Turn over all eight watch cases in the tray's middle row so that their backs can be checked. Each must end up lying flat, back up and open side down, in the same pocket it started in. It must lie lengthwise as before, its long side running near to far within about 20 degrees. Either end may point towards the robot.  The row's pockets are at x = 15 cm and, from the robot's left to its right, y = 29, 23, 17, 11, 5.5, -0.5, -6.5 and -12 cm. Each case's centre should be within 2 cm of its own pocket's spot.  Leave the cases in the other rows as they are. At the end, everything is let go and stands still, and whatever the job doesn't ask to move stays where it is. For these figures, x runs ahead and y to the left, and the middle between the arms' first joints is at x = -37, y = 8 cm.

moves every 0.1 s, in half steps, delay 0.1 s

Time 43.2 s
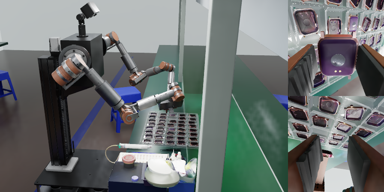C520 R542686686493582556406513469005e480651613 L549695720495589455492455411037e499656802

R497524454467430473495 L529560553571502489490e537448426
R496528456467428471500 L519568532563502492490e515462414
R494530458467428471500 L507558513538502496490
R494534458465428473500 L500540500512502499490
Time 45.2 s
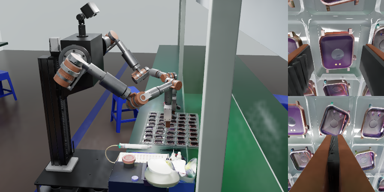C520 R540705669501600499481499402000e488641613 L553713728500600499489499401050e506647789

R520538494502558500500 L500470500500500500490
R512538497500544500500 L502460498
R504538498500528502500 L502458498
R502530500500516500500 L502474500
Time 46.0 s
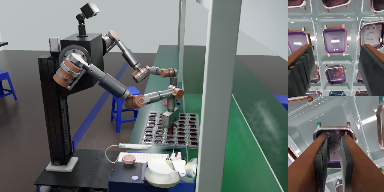C520 R544715669501600500447501415012e486643616 L552705728500600499488499401042e507646789

R500500500500500500518
R498502498500500500518
R500500500500500500518
R500500500500500500518
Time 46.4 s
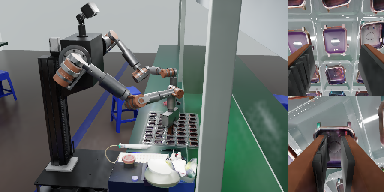C520 R544715669501600501448501415012e486643616 L552705728500600499488499401042e507646789

R500500500500500500518
R500500498500500500518
R500500500500500500518
R500502500500500500518
R500500500500500500517
R500486500500500500517 L500488498496510496524
R498474500500500500517 L500474498489520493524
R501448510518490494517 L499462492482538486507
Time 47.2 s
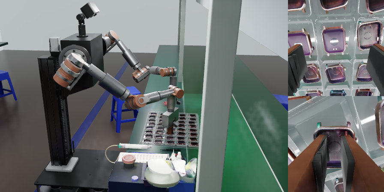C520 R543714669501600500448500415012e485644613 L553701727503600494481495402066e507647793

R502428520535480488517 L496460484476554480500
R504438544555470482517 L491466471471564475500
R503450574570462477517 L488474463467570473500
R500468578568464477517 L484482461467572475500
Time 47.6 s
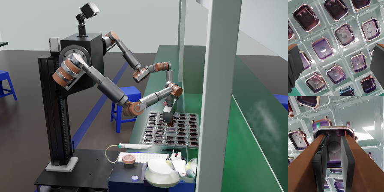C520 R544700680509591540471541413016e482651604 L552693720513594469436484425066e506650805

R498478581562466480514 L484488461469570475500e479524550
R496486565541478488514 L484492457467570473500e480522538
R499490546524488496514 L483492453465570473500
R498492524512492497513e492506521 L486494457472562477500
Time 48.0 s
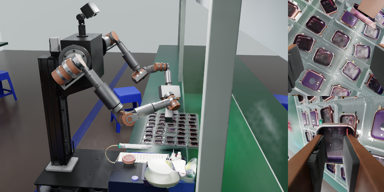C520 R544696694507572569492569428016e475658601 L547690710506580440404488475066e503653814

R501498506504500500513e493506513 L486494457474556481500
R500498502500502500514 L486494463480542486500
R498500500500500500514 L491494471489526489500
R500500500500498500513 L498498484495512494500
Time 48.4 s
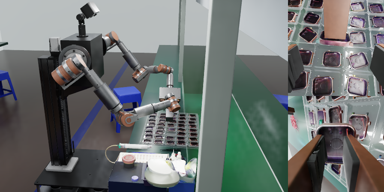C520 R545695695508571570493570429016e474659603 L545690702493571430400499509066e504653815

R500500500500500500514 L500498496
R500498500500500500513 Le493506495
R500500500500500500513 Le493508495
R500500500500500500513
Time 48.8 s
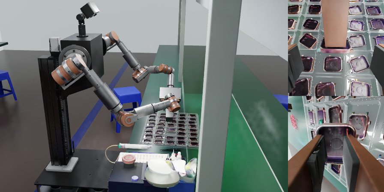C520 R544696695508571570493570429016e474659603 L545689702493570429400499509066e504653814

R500500500500500500513
R500500500500500500513
R500500500500500500513
R500500500500500500513
R500500500500500500514 L499514490
R500500500500500500513 L500528480
R500500500500500500514 L497540470
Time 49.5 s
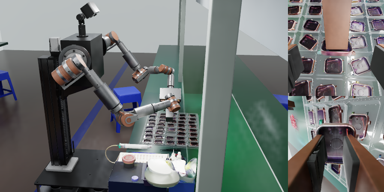C520 R544696695508571570493570429016e474659603 L545691700493570429400500509066e503653811

R500500500500500500513 L496548460
R500500500500500500513 L495536468500500500492
R500500500500500500513 L496522476500500500492
R500500500500500500513 L497512488500500500474
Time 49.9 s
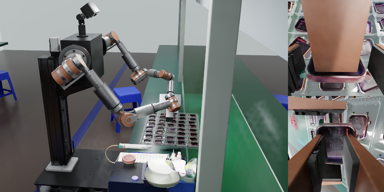C520 R544696695508571570493570429016e474659603 L545699693493570429400500509059e502655806

R500500500500500500513 L498502496500500500476
R500500500500500500514 L500500500500500500490
R500500500500500500513 L500500500500500500490
R500500500500500500513 L500500500500500500490
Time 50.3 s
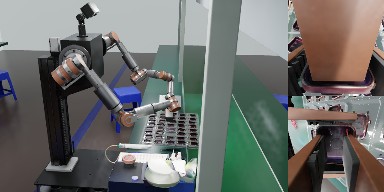C520 R544696695507571570493570429016e474659603 L544700693493571429400500509046e502655805

R500500500500500500513
R500500500500500500513
R500500500500500500513
R500500500500500500513
R500500500500500500496
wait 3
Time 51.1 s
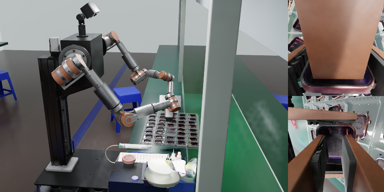C520 R544696695507571570493570429013e474659603 L544700693493571429400500509046e502655805

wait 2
R499494494
R499488488
R498478478
R497470470
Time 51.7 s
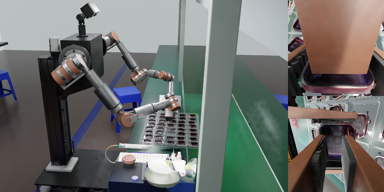C520 R544693693507571570493570429013e475659601 L544700693493570429400500509046e502655805

R499472470 L500500500502484518490
R499476474 L500500500503466534490
R500484482 L500500500503444554490
R501492490 L500500500505428572490
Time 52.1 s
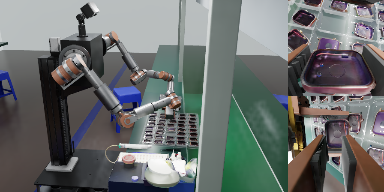C520 R543688688508571570493570429013e475658598 L544700693493570429405474484046e500657803

R500496496 L500500498508424578490
L500498498508422578490
R500500500500500500537 L500500498508420578490e462526458
R500500500500500500537 L500500498506420578490e459524454
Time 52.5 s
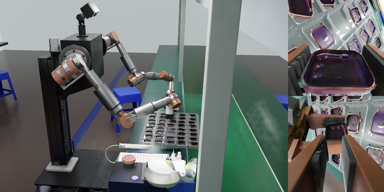C520 R543687687508571570493570429033e475658597 L545700693494571430460434437046e494661797

R500500500500500500517 L498498496506420580490
L498500498506422580490
L498498496506422578490
L500500498508422578490
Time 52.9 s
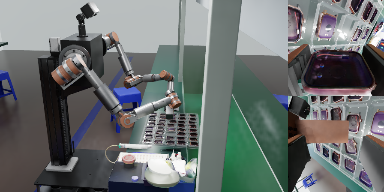C520 R543687687508571570493570429050e475658597 L544700693494570429545439435046e487664788

L500498498508424576490
L500498498507424574490e488502481
L500500498507430570490e493500493
L500502500506438564490
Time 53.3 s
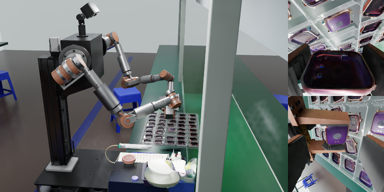C520 R543687687508571570493570429050e475658597 L544700693494571430596485476046e483664782

L502498500503464534490
L500498498499494506490
L500500500e503502510
hold
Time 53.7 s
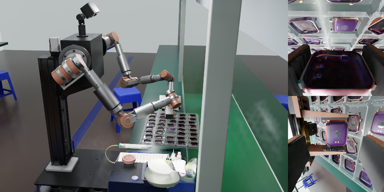C520 R543687687508571570493570429050e475658597 L544700692493570429600500491046e482664780

hold
R501512510
R500526522500498498500
R499538534500496496500
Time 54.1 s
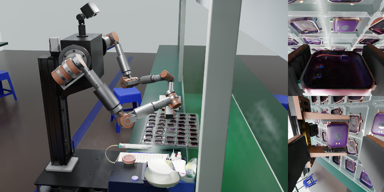C520 R544689689508571570494571430050e475658599 L544700692493570429600500491046e482664781

R498544540500494496500
R497534532
R500522522
R501510512500500500475
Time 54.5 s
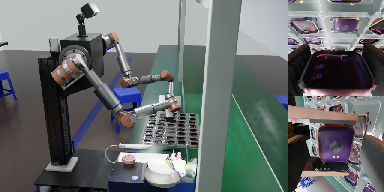C520 R544697695508571570496571429050e474659603 L544700692493570429600500491046e482664781

R500502504500500500475
R500500500500500500488
R500500500500500500488
R500500500500500500488
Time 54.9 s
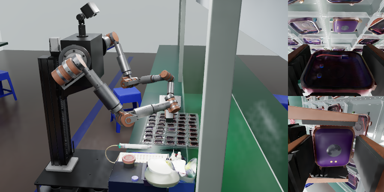C520 R544697696508571570496570429038e474659604 L544700693493570429600500491046e482664781

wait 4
L498500500500500500515
L498500500500500500515
L500500500500498500506
hold
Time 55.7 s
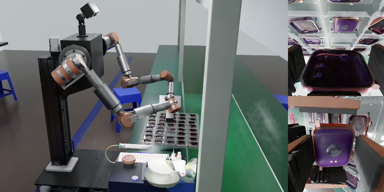C520 R544697696508571570496570429038e474659604 L544700692494570429600500491060e482664781

hold
hold
L501488512
L502474524
R499488488 L506454544502504498500e527498548
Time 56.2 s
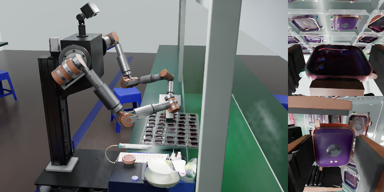C520 R544697696508571570496570429038e474659603 L544697695494570429600500491060e484664783

R497474474 L508438563502506496500e538494562
R500480442476504502490 L508454560514536482500
R502490415452506507490 L505472546525564469500
R509512411434506507490 L506492538527570465460
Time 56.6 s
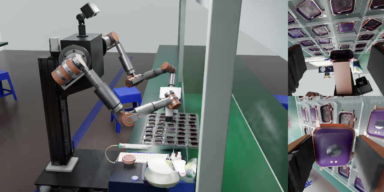C520 R543695685506582557492557418038e478654602 L544688706485578440593490464060e494658791

R511536412420508508490 L501510532527572467460
R510554437427508509490 L500522522529572467460
R510564459437506508490 L499528514529572465475
R502554484464502504490 L499530512529574465495
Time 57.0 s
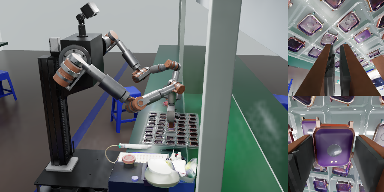C520 R545707669501600505485505401038e487642609 L544693712481593468555483418000e506646789

R500536502490500501490 L499532510529574467500
R500530500 L501532506525568469500
R498522500 L500532504523560472500
R500512500 L500528502518544478500
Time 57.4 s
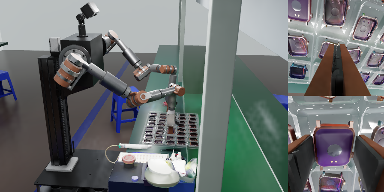C520 R545712668500600500483500401037e488639615 L544700714494600494504494400000e509640784

R500504500 L500522500511530487500
R500500500500500500490 L500500500500500500500
R500500500500500500490 L500500500500500500500
R500508502 L502506500502508498500
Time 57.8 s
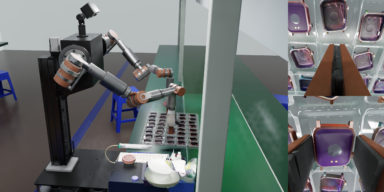C520 R545712669501600500483501401037e488639615 L544702714498600498493498400000e509640783

hold
hold
hold
hold
R500500500500500500514 L514516499500494498500
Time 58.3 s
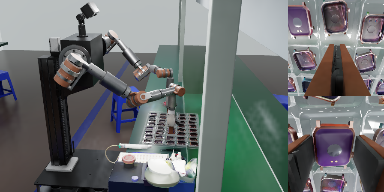C520 R545712669501600500483500401037e488639615 L544702714499600498492498400000e509639782

R500500500500500500505 L530532499500488498500
R500484500 L532546499502486500500
R502470498 L532558499502484498500
R502460500 L518546498502490498500
